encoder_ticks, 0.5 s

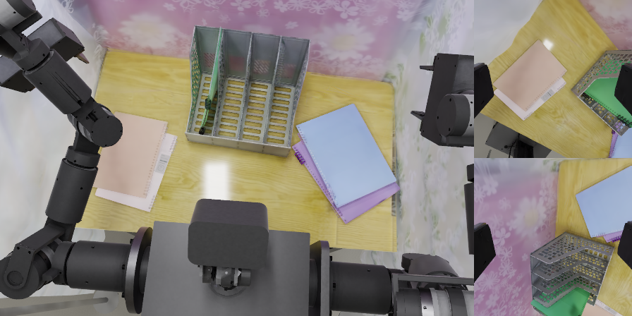R joints -72 -107 96 -101 17 -61 -88, 401 -373 481, 56 1 -83, -83 0 -56, 86. L joints -25 107 43 59 -112 134 -4, 414 402 430, 30 -3 -95, 61 -76 22, 86. Camera -12 -12 1239, 30 2 -95, 8 -100 1
1224,827,3138,894,2243,1349,1050,86,1759,3264,2542,2725,778,3569,2006,86

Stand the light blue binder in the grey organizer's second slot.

1108,841,3196,913,2146,1375,1246,86,1759,3264,2542,2725,778,3569,2006,86
